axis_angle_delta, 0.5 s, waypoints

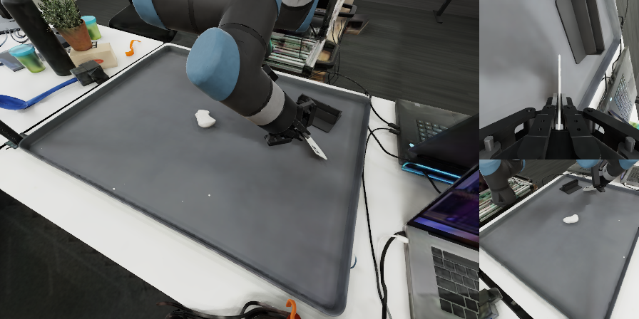R 478 316 76, -50 50 -71, -50 50 71, 3. Camera 836 313 412, -54 -24 -81, -42 91 2

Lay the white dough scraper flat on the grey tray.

position: 0.8 -0.7 -1.6; gripper: 2.8
